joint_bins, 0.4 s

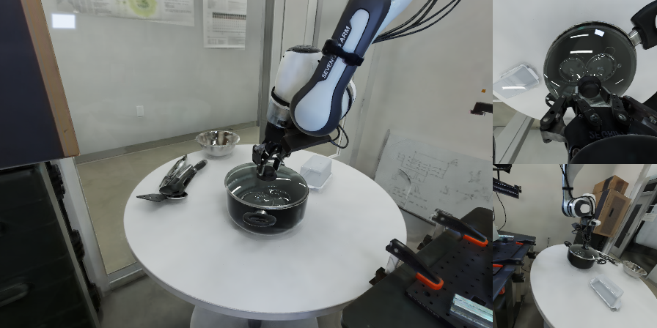R joints 17 28 -6 -131 -13 175 25, 574 122 159, 27 0 -96, 0 100 0, 51. Camera 36 571 519, 74 -51 -44, -56 -83 3

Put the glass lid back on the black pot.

128 110 129 120 129 112 127 255
